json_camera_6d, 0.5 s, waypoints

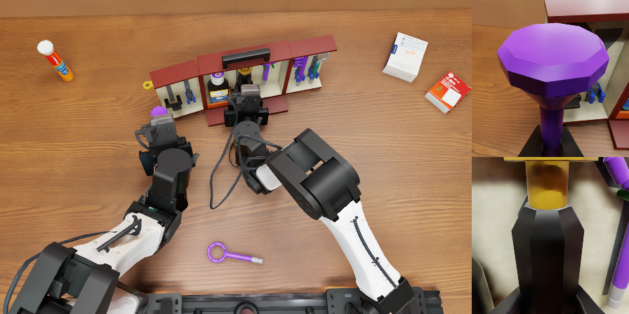R 20 -169 963, -4 -93 37, 100 -5 0, 32. L -150 -57 849, -19 -74 64, 98 -19 7, 10. Camera 919, 0 -32 -95
{"right": {"position": [0.020, -0.169, 0.963], "rotation": [-0.013, -0.370, -0.929, 0.999, -0.045, 0.004], "gripper": 0.032}, "left": {"position": [-0.150, -0.057, 0.849], "rotation": [-0.073, -0.639, -0.765, 0.979, -0.192, 0.067], "gripper": 0.010}}

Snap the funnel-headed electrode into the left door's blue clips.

{"right": {"position": [0.022, -0.166, 0.970], "rotation": [-0.030, -0.383, -0.923, 0.999, -0.050, -0.012], "gripper": 0.047}, "left": {"position": [-0.150, -0.057, 0.849], "rotation": [-0.073, -0.640, -0.765, 0.979, -0.192, 0.067], "gripper": 0.000}}
